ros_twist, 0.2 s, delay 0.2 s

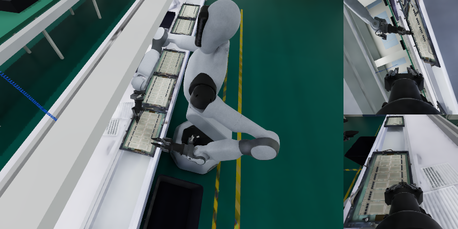R 416 186 12, 0 58 -82, 100 0 0, 7. L 224 359 156, 100 0 6, 6 35 -93, 38. Camera 22 701 1052, 13 -52 -84, -97 -24 0

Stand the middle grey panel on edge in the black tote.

right_twist: {linear: {x: -0.018, y: 0.022, z: 0.180}, angular: {x: 0.22, y: 0.01, z: -0.29}}
right_gripper: {position: 0.000}
left_twist: {linear: {x: 0.000, y: 0.000, z: 0.000}, angular: {x: 0.00, y: 0.00, z: 0.00}}
left_gripper: {position: 0.037}
